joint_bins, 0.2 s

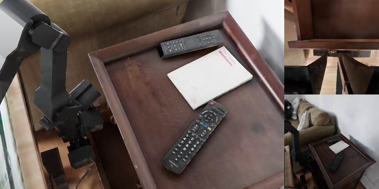R joints 27 139 32 24 2 25, 214 103 109, 13 3 -99, 4 -100 -3, 33. Camera 236 -339 1013, 18 50 -85, 94 -34 0

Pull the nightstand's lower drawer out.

121 117 127 117 125 120 98
